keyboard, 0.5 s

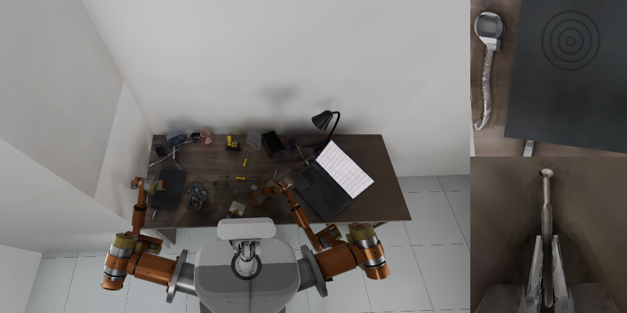R 97 1430 520, -35 90 26, 60 0 80, 4. L -445 1310 514, -2 96 29, 100 1 1, 84. Camera 1446, -1 88 47, 100 1 0

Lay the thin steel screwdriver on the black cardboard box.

R> d1 r44 s1 x3
